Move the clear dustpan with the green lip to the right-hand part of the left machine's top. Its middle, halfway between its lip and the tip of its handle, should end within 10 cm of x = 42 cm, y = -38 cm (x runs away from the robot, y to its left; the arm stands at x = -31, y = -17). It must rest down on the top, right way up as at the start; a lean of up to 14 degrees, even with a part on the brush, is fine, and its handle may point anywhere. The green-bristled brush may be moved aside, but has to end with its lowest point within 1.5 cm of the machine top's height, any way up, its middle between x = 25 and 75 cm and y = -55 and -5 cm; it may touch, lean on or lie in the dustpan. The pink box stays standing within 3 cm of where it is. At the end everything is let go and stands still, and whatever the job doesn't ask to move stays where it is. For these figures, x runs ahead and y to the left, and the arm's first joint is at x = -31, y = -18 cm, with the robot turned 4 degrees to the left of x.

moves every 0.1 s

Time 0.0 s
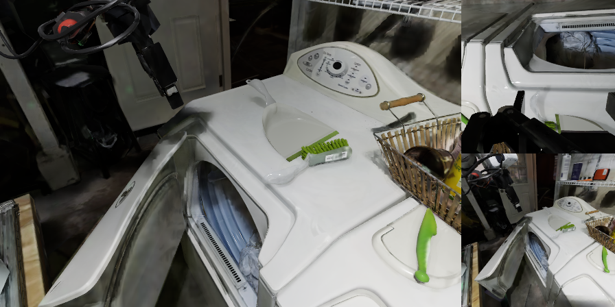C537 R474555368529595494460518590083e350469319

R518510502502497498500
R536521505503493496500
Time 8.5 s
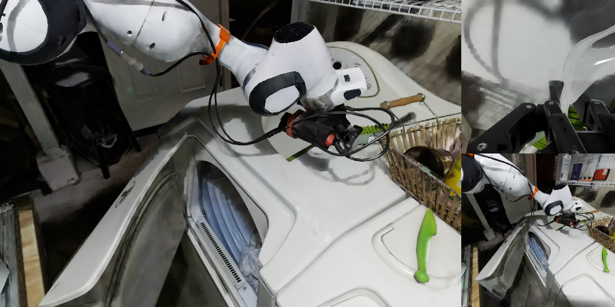C537 R571604401549585517444516582025e432515360

R508507504500500499529
R506509504500500500521
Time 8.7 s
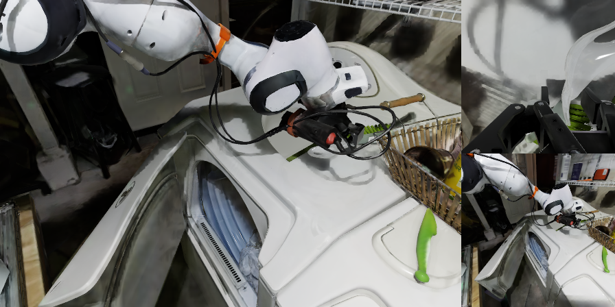C537 R571604401550585517444516582042e432515360

R505510504500500500512
R505510503
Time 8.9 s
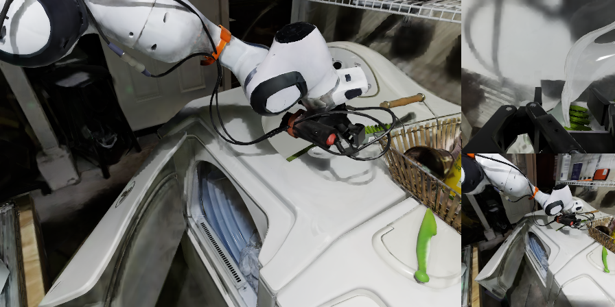C537 R572605402549585517444516582050e433516360

R504507503
R503504502
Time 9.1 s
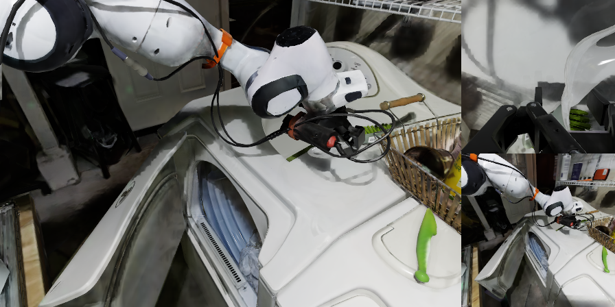C537 R572606402550585517444516582049e433518360

R502500501
R501498500
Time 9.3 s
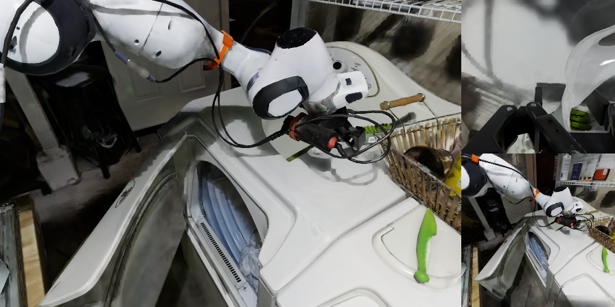C537 R573607402550585517444516582049e434519360

R499498499
R499498499
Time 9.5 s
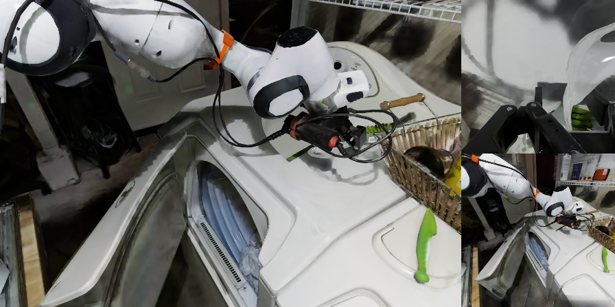C537 R573606402550585517445516582049e434519360

R498500500
R498500500
R498500500
R498500500
R498500500
R498500500
R498500500
R498500500
R498500500
R498500500
R498500500
R498500500
R498499500
R498499500
R498499500
R498499500
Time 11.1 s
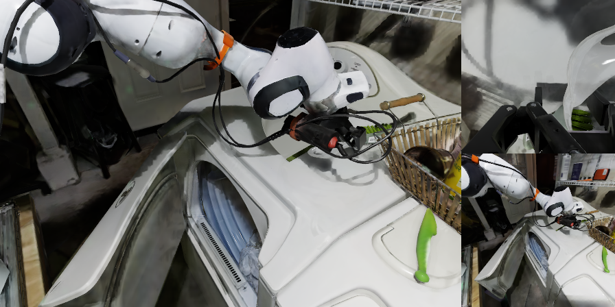C537 R573607402550585517445516582049e434519360

R498498500
R499498501
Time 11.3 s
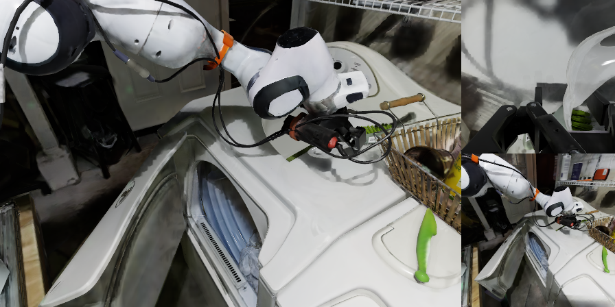C537 R573606402549585517445516582049e434519360

R499498501
hold
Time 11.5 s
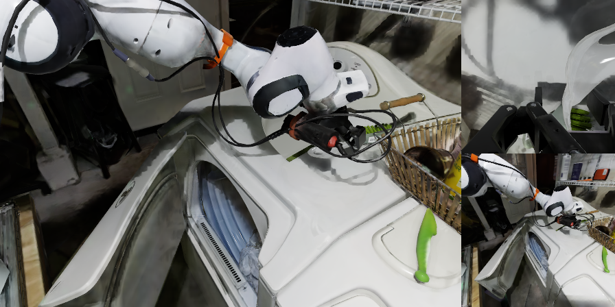C537 R573606402549585517444516582049e434518360

hold
hold
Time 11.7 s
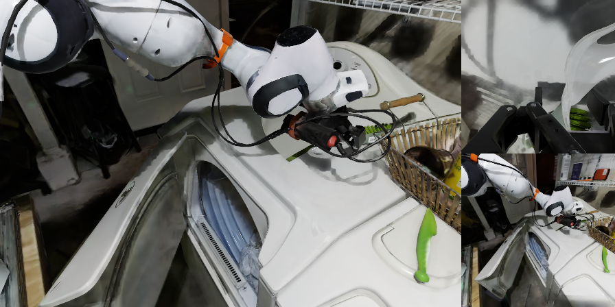C537 R572606402549585517444516582049e433518360

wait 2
R489482498
R478464496
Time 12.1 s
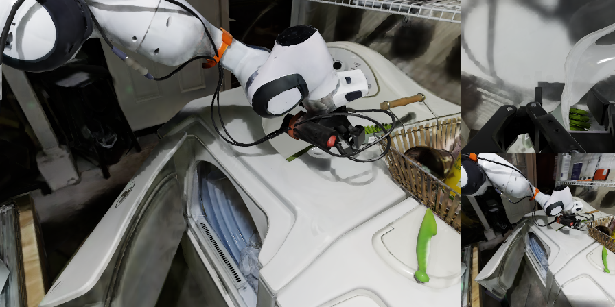C537 R572605402549585517444516582049e433516360

R467453502498494500534
R459449507495488500534
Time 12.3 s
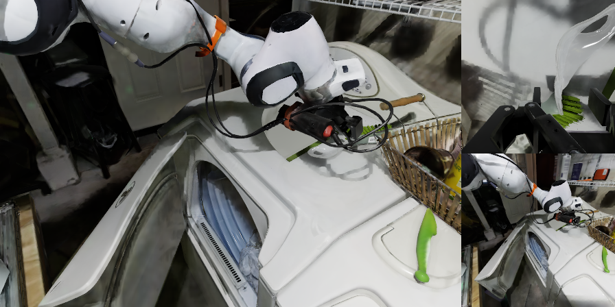C537 R568598403549585518443516581057e430510360

R455457516492479499531
R453468522489472500522
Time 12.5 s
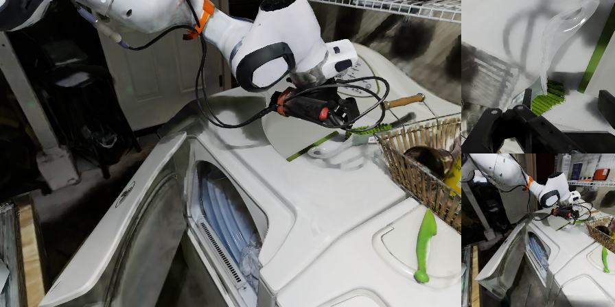C537 R562590407548585520436519574074e425503359

R453477527488468500514
R456480529487466500505
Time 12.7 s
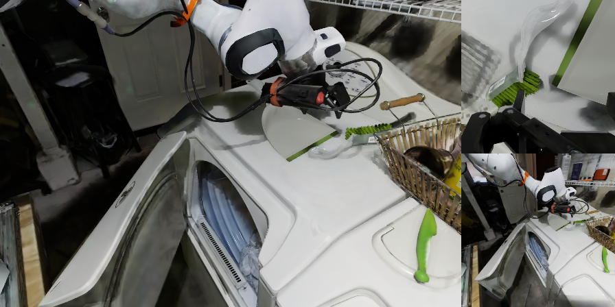C537 R555587413545586523425522562083e422498358

R459481530487465500500
R462480530487465499500
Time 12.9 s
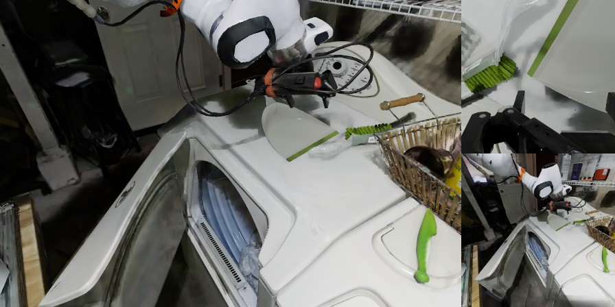C537 R548584419540588526415525546083e419495357

R465479529487466499500
R467479528487466498500
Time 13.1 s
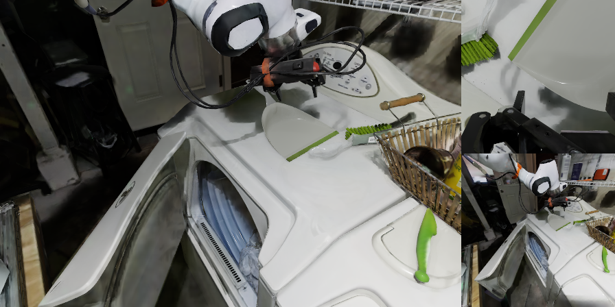C537 R542581425535590527408527530083e417493356

R468479529488466498500
R469479529488466498500
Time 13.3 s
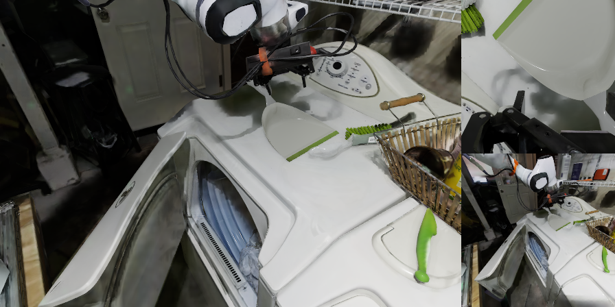C537 R535578431531591528405529512083e415491356

R471479529488466498500
R473478529488466498500
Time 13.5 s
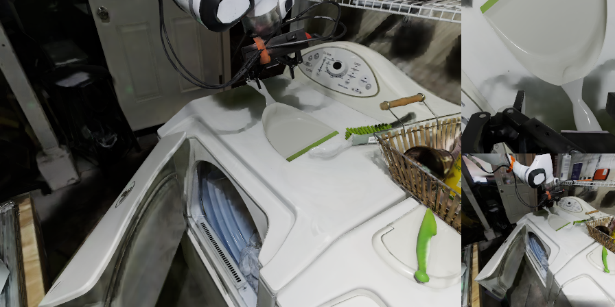C537 R528575437526593528404529493083e414489356

R476477531488467498500
R478477532488467498500
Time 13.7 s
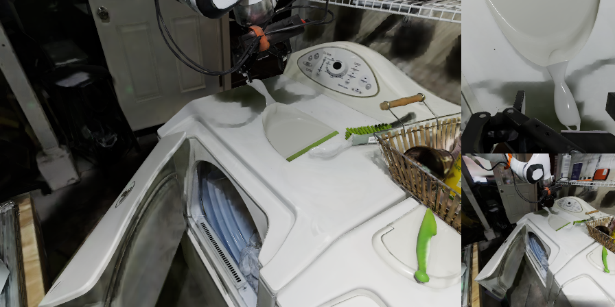C537 R522572442521594526407528475083e413489357

R479477533489467497500
R480477534489467497500
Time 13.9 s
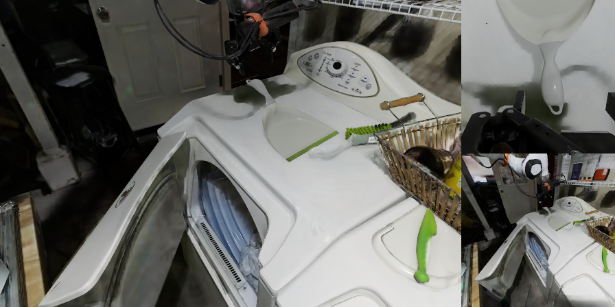C537 R516569448517596524413526458083e412489358

R492485523492477497500
R505492513495487498500
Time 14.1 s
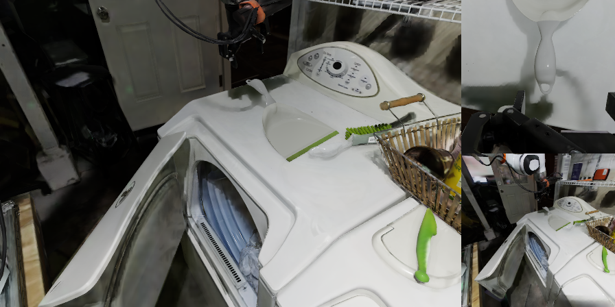C537 R511566452514596523419525447083e411489359

R516499503498494498500
R521503499499497498500
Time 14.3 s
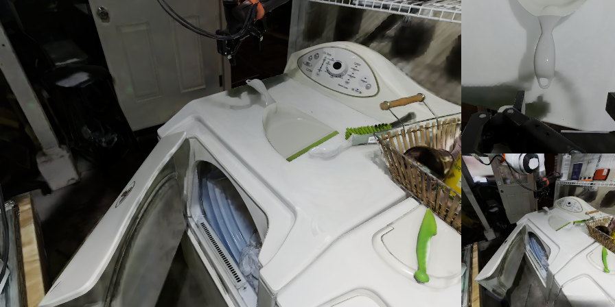C537 R510565452514597522421524444083e411489359

R522504498
R521503499
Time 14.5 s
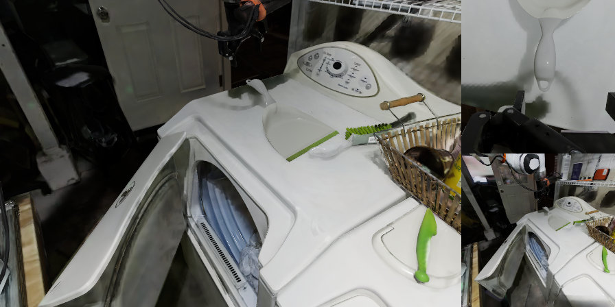C537 R511566452514597522421524443083e412490359

R519501500
R515497502
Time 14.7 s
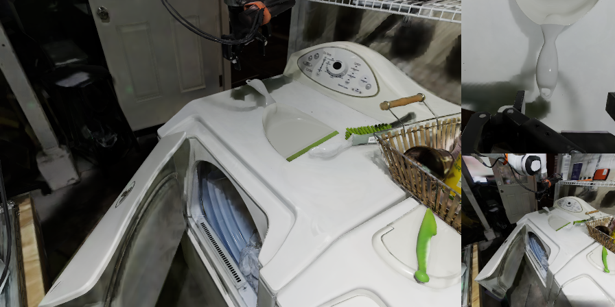C537 R514568451514597521421524443083e413491360

R509493503
R504491503
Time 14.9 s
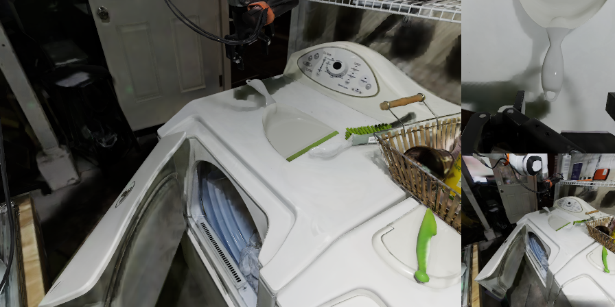C537 R516567452515597522422525443083e414492360

R500493502
R498496501
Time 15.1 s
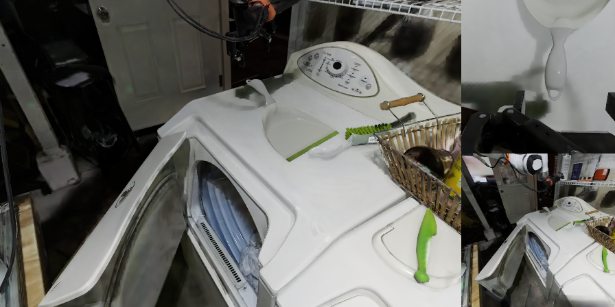C537 R516566452515596522422525443083e414492360

R497500500
R497501500
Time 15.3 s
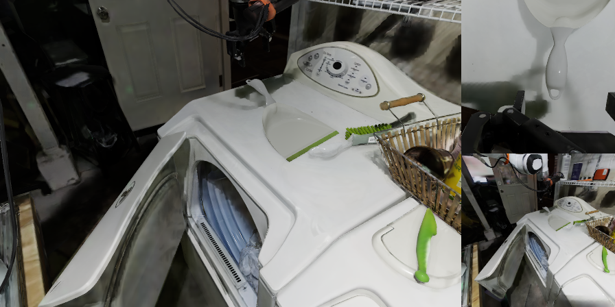C537 R516565452515596522422525443083e414492360

R497501500
R497501499
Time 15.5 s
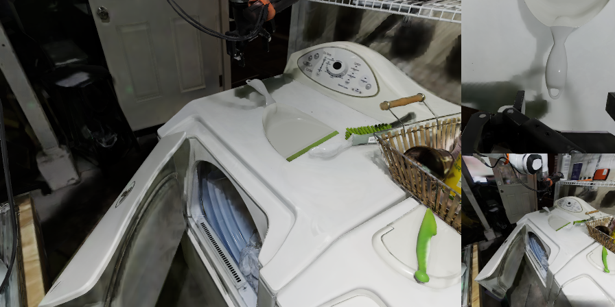C537 R516566452515596522422525443083e414492361

R498501499
R498501498
R499501498
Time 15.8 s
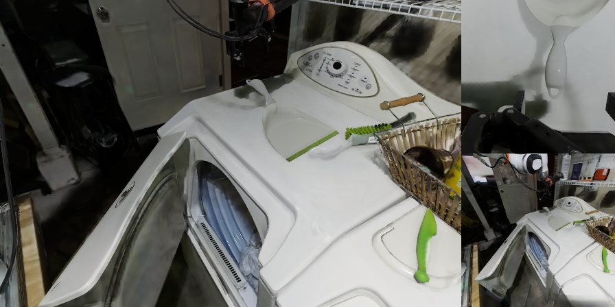C537 R516566452515596522422525443083e414492361

R499501498
hold
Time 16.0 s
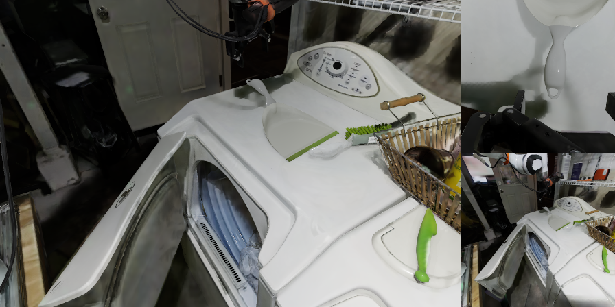C537 R516566452515596522422525443083e414492361

hold
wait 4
R502513503
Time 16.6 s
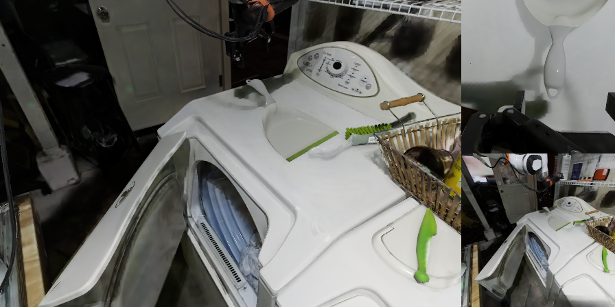C537 R515566452515596522422525443083e414492361

R504527506
R506534508
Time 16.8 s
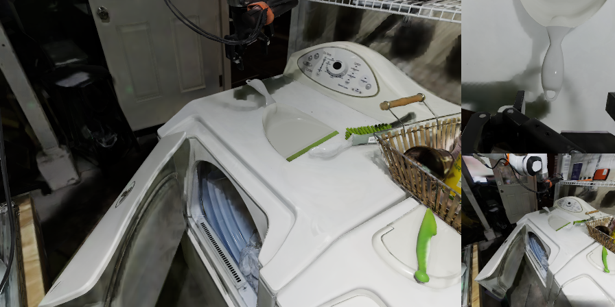C537 R515569452514597521422524442083e414493361

R510543512
R512548516
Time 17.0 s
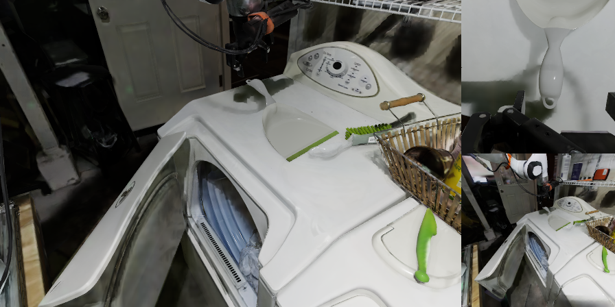C537 R516575452514597521422524442083e416494362

R512544517
R512540517
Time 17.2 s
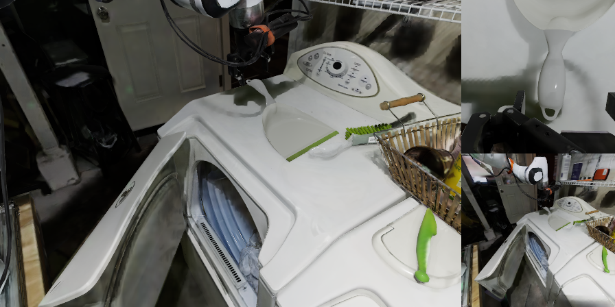C537 R516582453514597521422524442083e417497363

R512535517
R511522515502501498460
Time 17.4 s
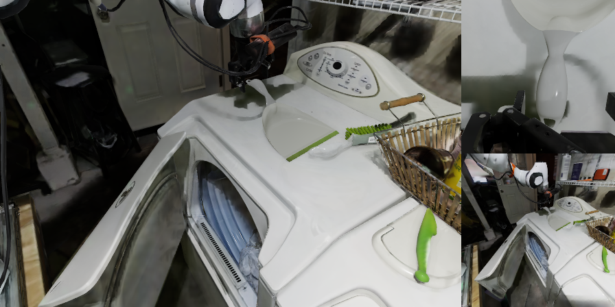C537 R517587454514597521422524442082e419499364

R510512513502502498460
R509505512502502498460
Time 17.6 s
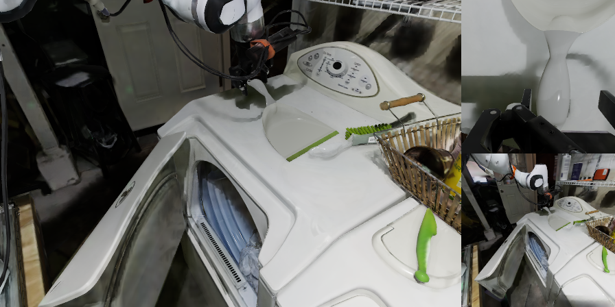C537 R517588455514597521422524442066e419500364

R508502510501502499460
R508502510501502499460
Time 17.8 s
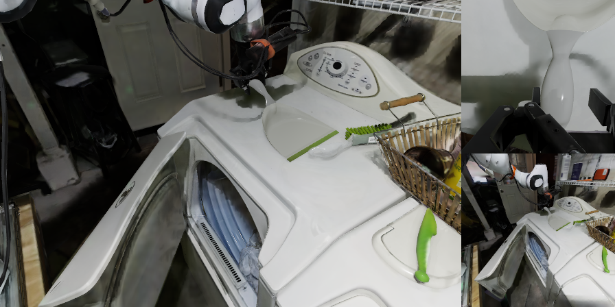C537 R517588455515597521422525442048e419500364

R508502509501502499460
R507503508501501499460
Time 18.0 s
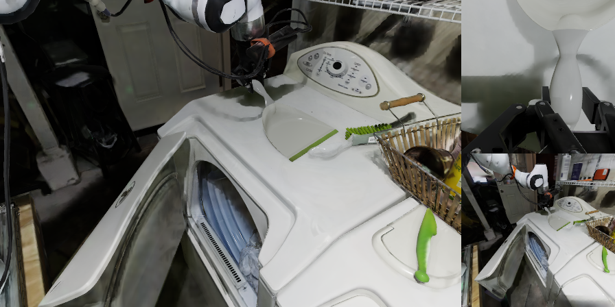C537 R518588456515596522422525443035e419501365

R505504506500501500465
R504504503500500500465
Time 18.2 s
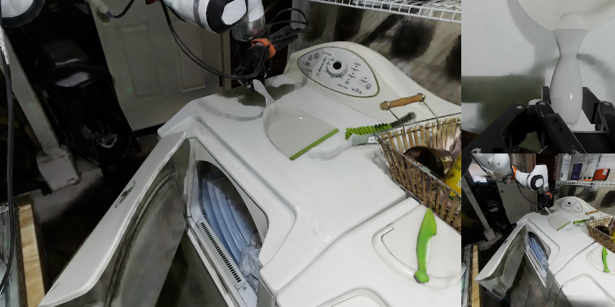C537 R519588457516596522422526443035e420502365

R502503501500500500465
R501502499
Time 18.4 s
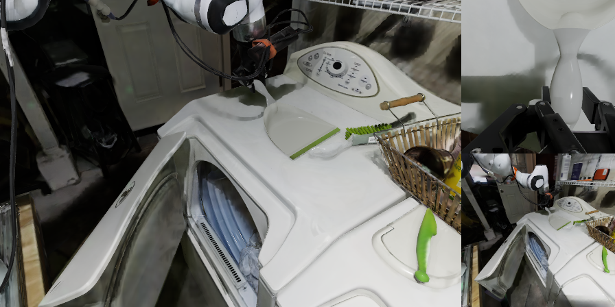C537 R519589458516596522422526444035e420502366

R500501498
R499500497
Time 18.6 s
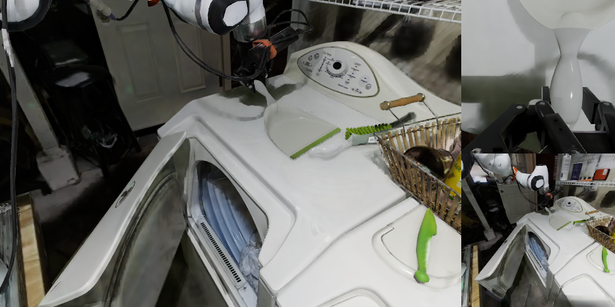C537 R519589458516596522422526444035e420503366

R498500497
R498482498
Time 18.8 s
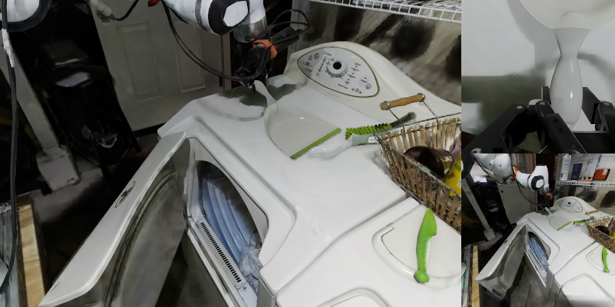C537 R520589458516596522422526444035e420503366

R498465498
R497448498
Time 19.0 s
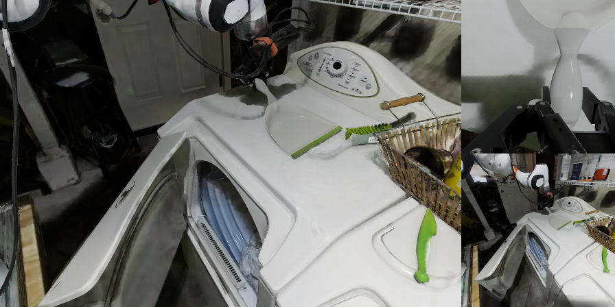C537 R520586458516596522422526444035e420502366

R496435498
R494447497
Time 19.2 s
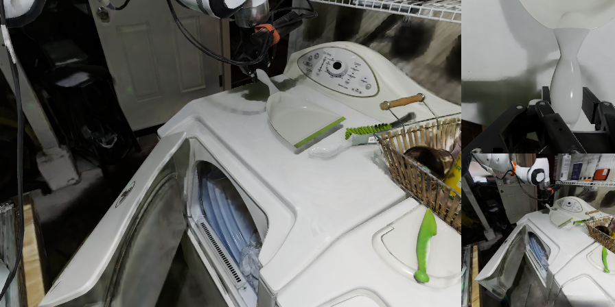C537 R521578458517596522422527444035e420501365

R492465497
R492483498
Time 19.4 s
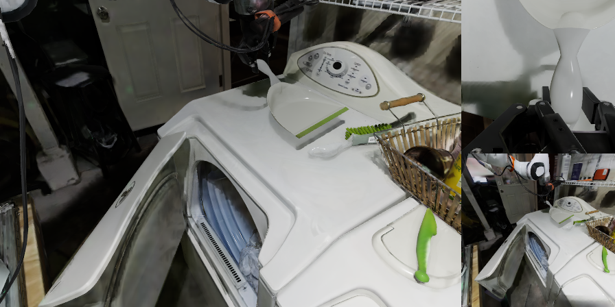C537 R521572458517596522422527444035e419500365

R492494498
R492496498
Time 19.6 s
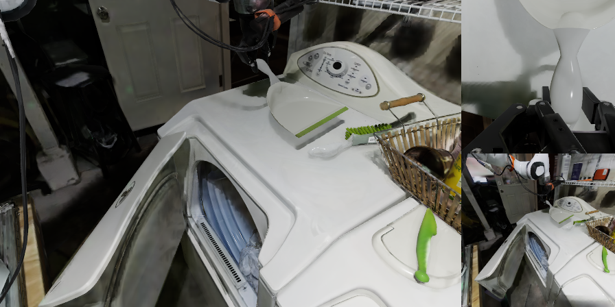C537 R521572458517596522422527444035e419500365

R493496499
R493495499
